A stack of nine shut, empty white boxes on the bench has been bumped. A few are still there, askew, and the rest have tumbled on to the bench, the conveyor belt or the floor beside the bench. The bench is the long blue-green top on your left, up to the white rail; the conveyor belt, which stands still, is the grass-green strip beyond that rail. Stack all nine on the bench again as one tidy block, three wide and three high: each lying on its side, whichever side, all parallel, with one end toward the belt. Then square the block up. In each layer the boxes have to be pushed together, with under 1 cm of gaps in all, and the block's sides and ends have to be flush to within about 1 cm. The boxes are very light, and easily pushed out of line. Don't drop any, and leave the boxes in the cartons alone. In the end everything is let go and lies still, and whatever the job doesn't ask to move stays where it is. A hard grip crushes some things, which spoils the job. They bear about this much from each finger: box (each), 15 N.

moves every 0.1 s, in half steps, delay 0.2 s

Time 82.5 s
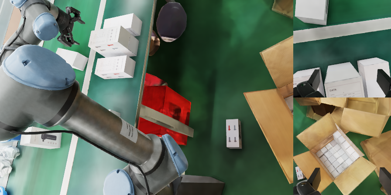C555 R548612273518589543593499463088 L313673397485598514531492595087

L371554481506508534500
L384546476504506532500
L398538472503504528500
L418530472501504522500
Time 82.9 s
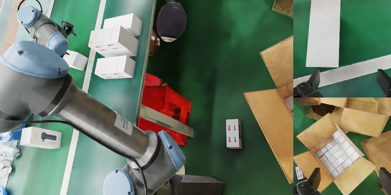C555 R548612273518589543593499463088 L288682395465591520538495592087

L439524475500502518500
L464516484499500510500
L485510492
L498506496
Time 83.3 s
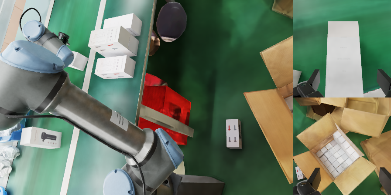C555 R548612273518589543593499463088 L274687391453586522541499591087

L500506498
L500504498
L500504498
hold
hold
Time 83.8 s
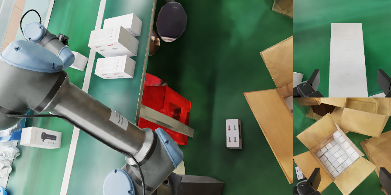C555 R548612273518589543593499463088 L272687390452585522541500591087

hold
L485522508
L454564524
L443580529
L462552519
L489514505
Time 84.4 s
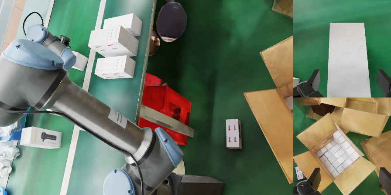C555 R548612273518589543593499463088 L268695393452585522541500591087

hold
hold
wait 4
L500498500500500500480
L500498500500500500480
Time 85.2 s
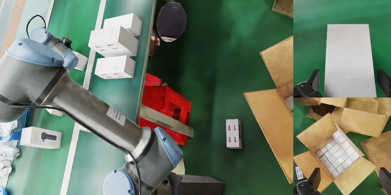C555 R548612273518589543593499463088 L265699394452585522541500591087

L500498500500500500482
hold
hold
hold
